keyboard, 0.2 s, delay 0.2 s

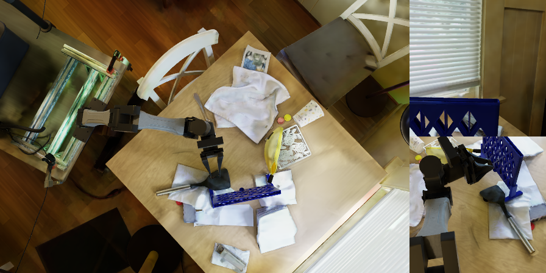R 35 1231 -84, 19 -10 -98, -98 -2 -19, 28. Camera 1462, 0 100 5, 100 0 0

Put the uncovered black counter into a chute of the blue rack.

> d3 r19 s12 x6
